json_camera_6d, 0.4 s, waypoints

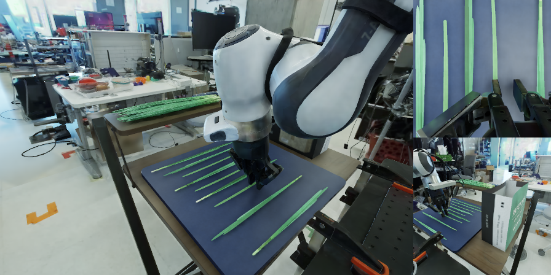R 124 109 512, 24 75 62, 65 35 -68, 23. Camera 361, 4 -89 -46
{"arm": {"position": [0.124, 0.109, 0.512], "rotation": [0.725, -0.560, 0.400, 0.645, 0.351, -0.678], "gripper": 0.023}}

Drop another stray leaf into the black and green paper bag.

{"arm": {"position": [0.124, 0.110, 0.526], "rotation": [0.729, -0.579, 0.365, 0.637, 0.379, -0.671], "gripper": 0.023}}
